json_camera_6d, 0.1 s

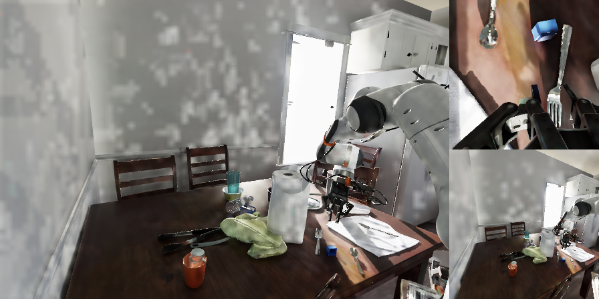R 478 306 958, -32 92 -23, -95 -30 12, 30. Camera 572, 3 -98 -20
{"arm": {"position": [0.478, 0.306, 0.958], "rotation": [-0.047, -0.256, -0.965, -0.947, -0.295, 0.125], "gripper": 0.030}}

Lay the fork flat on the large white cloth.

{"arm": {"position": [0.447, 0.318, 0.954], "rotation": [-0.213, -0.373, -0.903, -0.903, -0.277, 0.328], "gripper": 0.030}}
